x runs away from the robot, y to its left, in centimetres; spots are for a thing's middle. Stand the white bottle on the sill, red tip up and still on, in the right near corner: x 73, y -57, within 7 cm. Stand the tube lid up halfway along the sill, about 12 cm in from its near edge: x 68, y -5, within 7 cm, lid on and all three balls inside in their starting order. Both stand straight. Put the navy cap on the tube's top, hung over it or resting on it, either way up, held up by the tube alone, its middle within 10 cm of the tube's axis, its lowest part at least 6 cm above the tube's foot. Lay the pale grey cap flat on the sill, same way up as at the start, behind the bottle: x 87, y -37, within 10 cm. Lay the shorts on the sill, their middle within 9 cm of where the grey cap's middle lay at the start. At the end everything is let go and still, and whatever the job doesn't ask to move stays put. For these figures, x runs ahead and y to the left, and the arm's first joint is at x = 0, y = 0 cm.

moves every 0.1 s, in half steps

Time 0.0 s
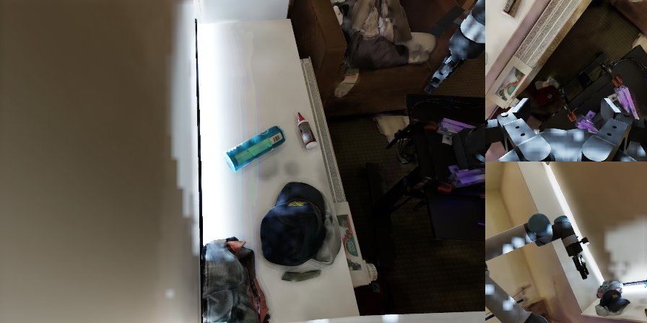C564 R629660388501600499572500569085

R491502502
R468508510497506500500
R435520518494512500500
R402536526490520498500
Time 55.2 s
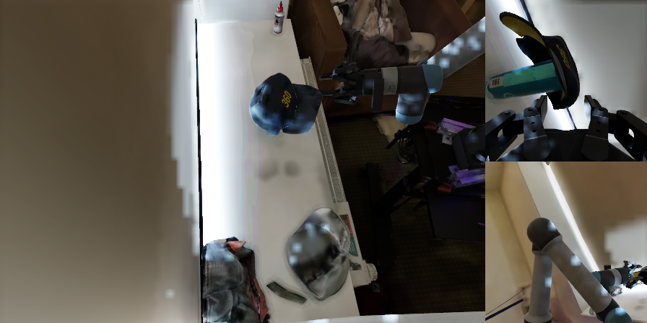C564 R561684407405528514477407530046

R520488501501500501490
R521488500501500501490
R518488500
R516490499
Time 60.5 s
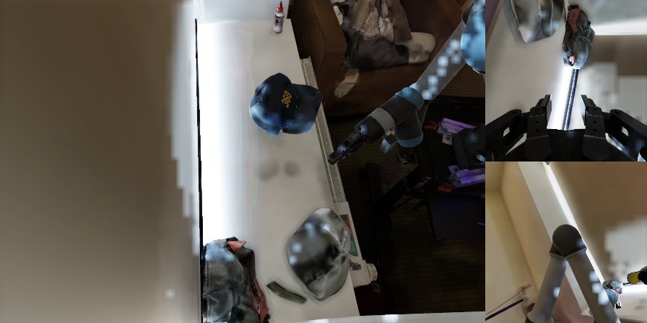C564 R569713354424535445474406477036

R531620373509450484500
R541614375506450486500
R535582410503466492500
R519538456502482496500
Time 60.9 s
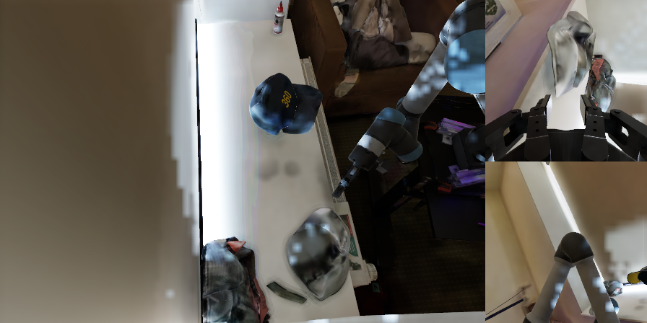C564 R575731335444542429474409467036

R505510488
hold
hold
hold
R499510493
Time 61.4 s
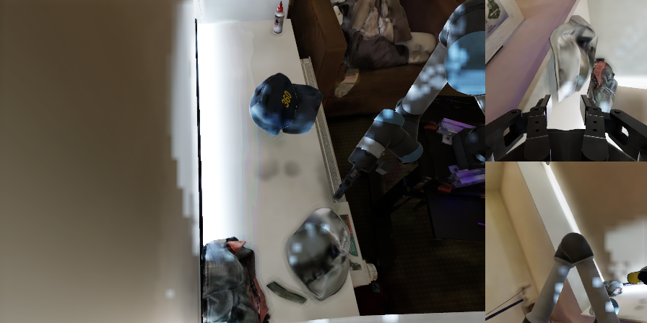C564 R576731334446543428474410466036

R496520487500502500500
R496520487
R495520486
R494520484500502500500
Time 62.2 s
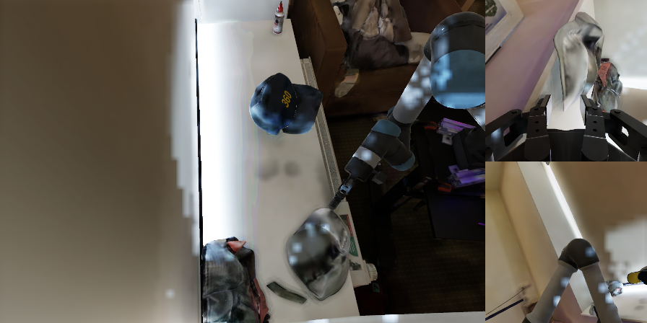C564 R573737328445543429473410466036

R484506479
R483502481503500497500
R485502481
R489500488503500497464
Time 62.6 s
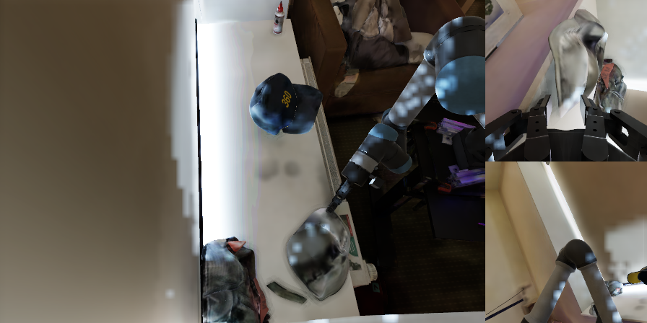C564 R570738324445546430472411464036

R496500496500502500464
R499500501500502500464
R500500500500500500479
R500500500500500500485
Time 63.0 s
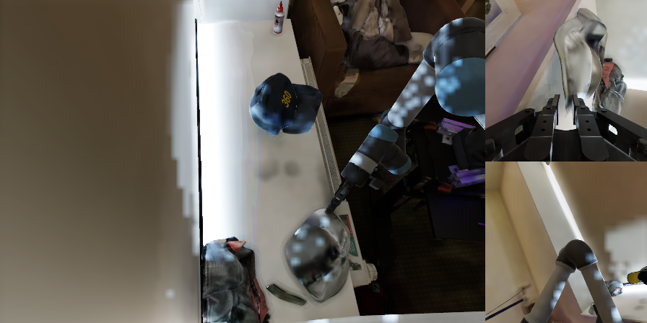C564 R570738324445546430472411464015

R500500500500500500485
R499498501500500500485
hold
hold
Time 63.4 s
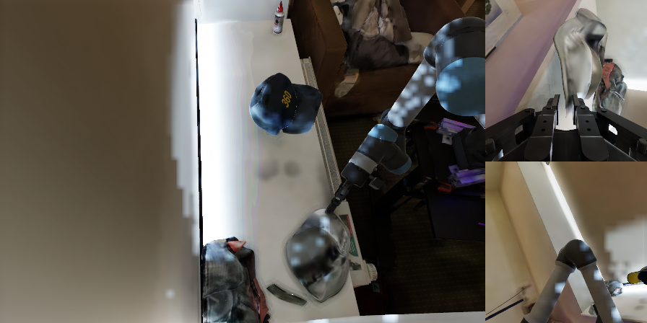C564 R570738324445546430471411464015

hold
hold
R500488500
R500476500
R500474500
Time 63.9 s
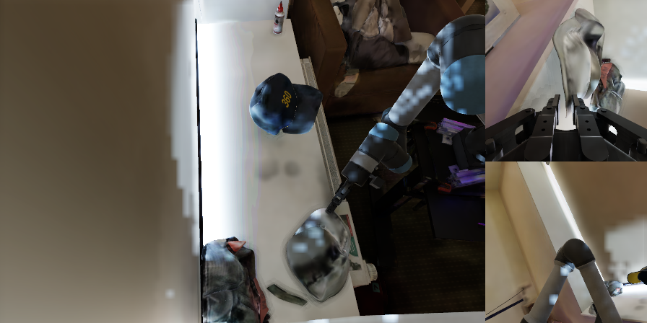C564 R570735324445546430472411464014

R500474500497500503490
R500472500
R500472500496500504490
R500470500493500507490
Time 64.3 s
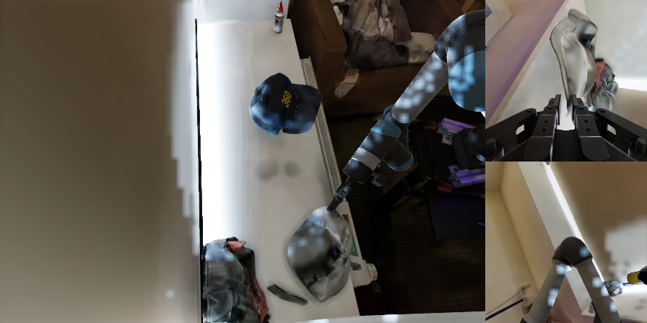C564 R570731324444543429473410466012

R501468501487500509490
R501466501485500511490
R500468500485500511490
R500470500487500509490
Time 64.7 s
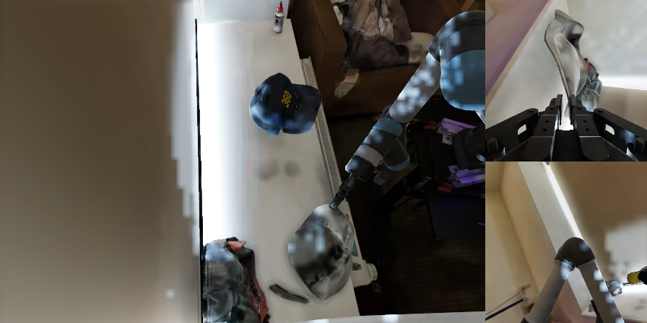C564 R570724324442533426480406474008

R500470500485500511491
R501470501485500511492
R500476500487500509493
R499476501488500508493
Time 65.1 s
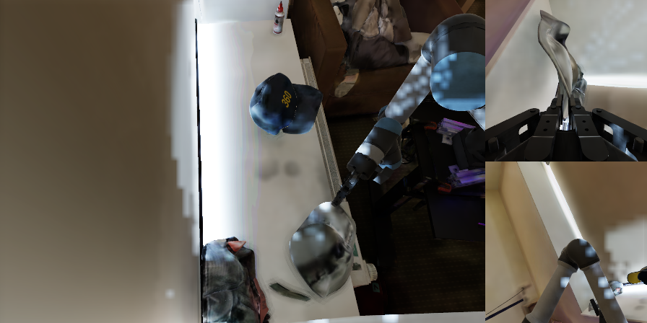C564 R570719324440523423486403482006

R499474501487500509494
R501476501487500509494
R501476501487500509494
R500474500487500509494
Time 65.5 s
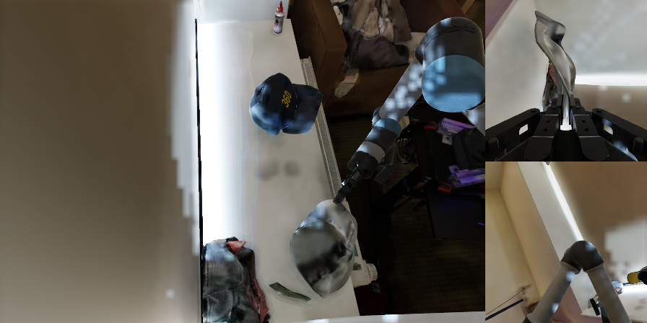C564 R569714324439513422492401490006

R500476500488500508494
R500476500487500509494
R501474501487500509494
R501476501487500509494
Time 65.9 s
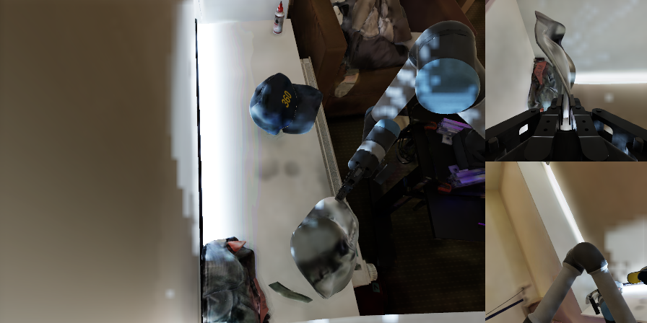C564 R569708324438502422499400498006

R501488501493500504494
hold
R500504500
hold
hold
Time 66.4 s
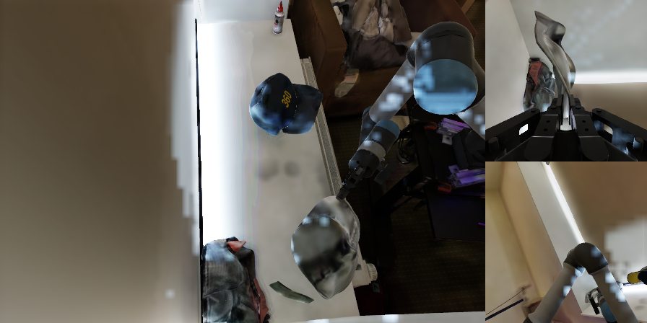C564 R570707324438500422500400500006

hold
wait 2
R489488523501506501494
R463456590504522510494
R435408682507544523494
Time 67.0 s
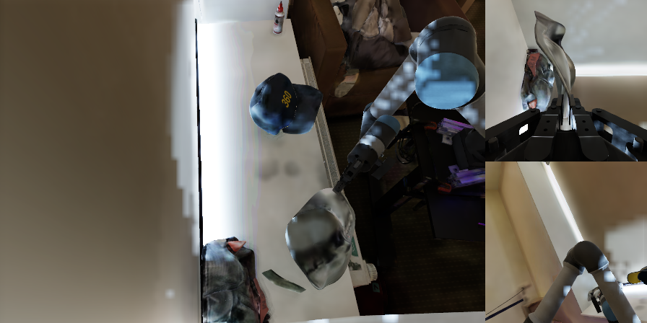C564 R566703333432499427503400499006

R428360769509566534494
R457396695506548524494
R480380723508554527494
R508358757514562530494
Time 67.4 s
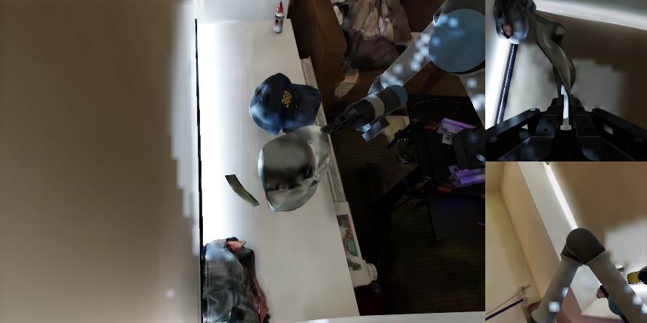C564 R558682375412488454519402490006

R511372727511554528494
R540378706513552526494
R560380696514550528494
R556394670513546523494
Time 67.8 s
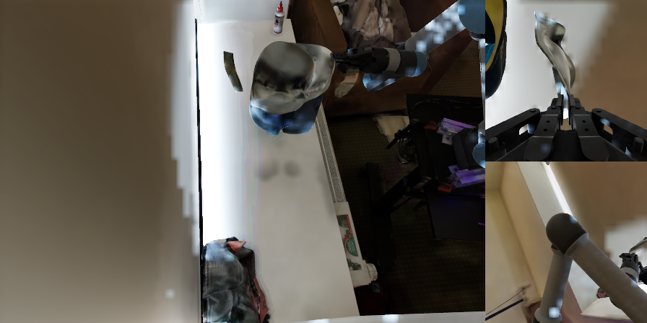C564 R565659416405474485529408472006

R553420619509532516494
R539446573507522510494
R534454561505518509494
R511486512503504503494
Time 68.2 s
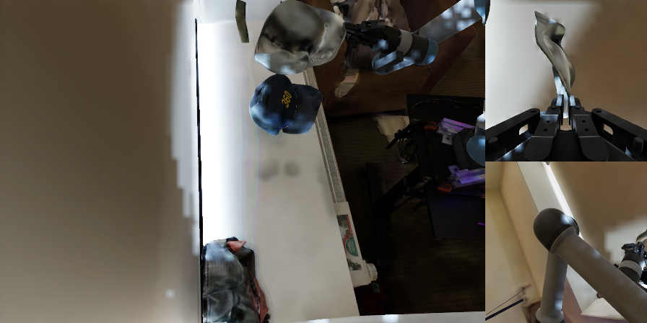C564 R571651429405468497531411465006

R501494499
R501494499
R501494499
R501496499
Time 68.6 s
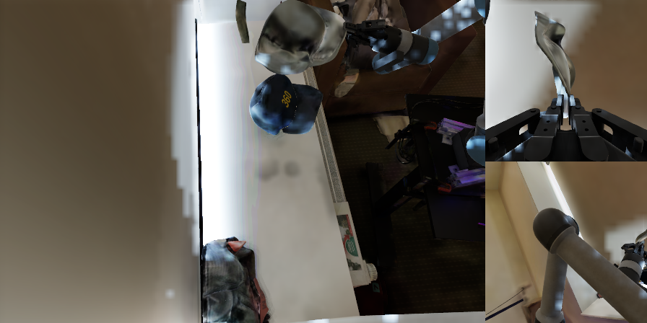C564 R571650429405468496531412465006

hold
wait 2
R492506512499502499494
R472528547495502494494
R445564598486502488494
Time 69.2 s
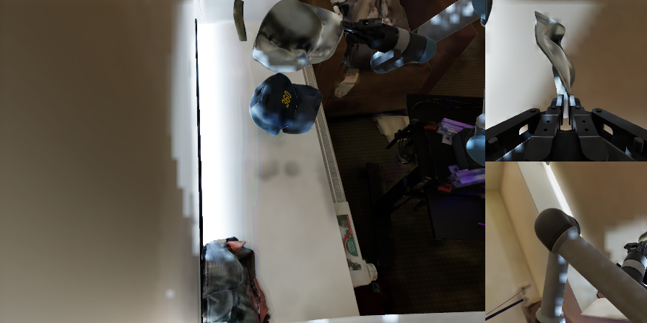C564 R568653434405470498529410466006

R421604646481504482494
R411638677476504479494
R409668692473506476494
R417688692470504476494
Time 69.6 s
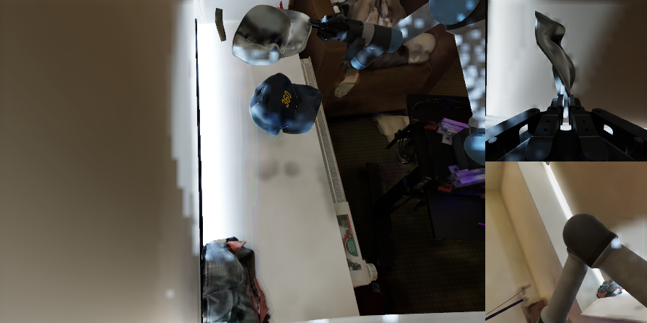C564 R553677466402483504516403480006

R431698680470504476494
R446694659471504477494
R462678628474504480494
R477644594481502485494
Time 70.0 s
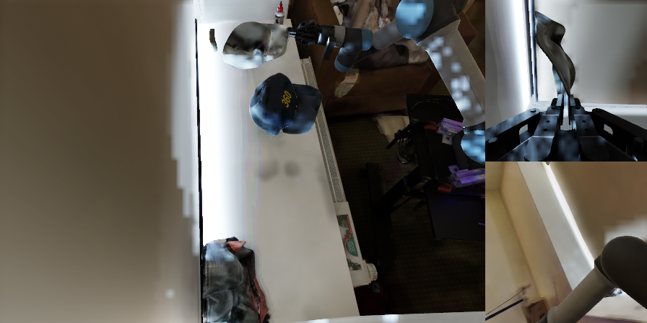C564 R543710493400497509503400496006

R489596556488500492494
R497546524495500497494
R500518506
R501508499
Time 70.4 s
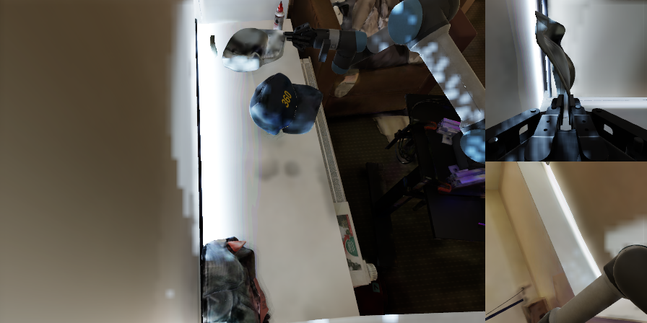C564 R542718499400500509500400500006

R500506500
R501508499
R500506500
R500506500
R500504500
hold
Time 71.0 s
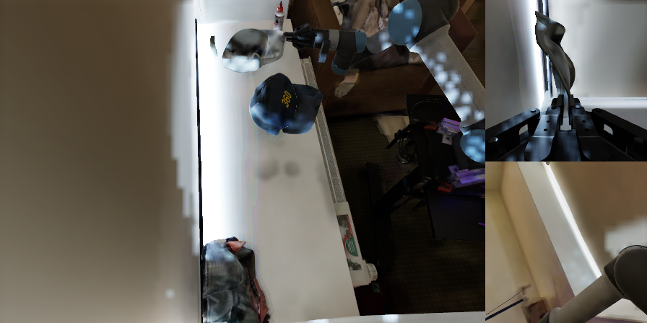C564 R542718499400500509500400500006

hold
hold
R500514500500500494494
R500526500499500490494
R500534500499500487494
